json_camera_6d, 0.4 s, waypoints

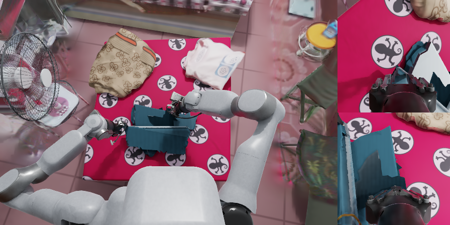R 10 4 1283, -37 20 91, 34 -88 33, 0. L -238 91 1229, 24 11 97, 71 -69 -9, 40. Camera 1277, 0 -33 -94
{"right": {"position": [0.010, 0.004, 1.283], "rotation": [-0.866, -0.428, -0.258, 0.339, -0.882, 0.327], "gripper": 0.000}, "left": {"position": [-0.238, 0.091, 1.229], "rotation": [-0.660, -0.710, 0.244, 0.713, -0.695, -0.094], "gripper": 0.040}}

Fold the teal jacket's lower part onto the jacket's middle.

{"right": {"position": [0.012, 0.007, 1.285], "rotation": [-0.869, -0.427, -0.250, 0.338, -0.881, 0.331], "gripper": 0.000}, "left": {"position": [-0.231, 0.085, 1.238], "rotation": [-0.681, -0.701, 0.213, 0.724, -0.688, 0.051], "gripper": 0.087}}
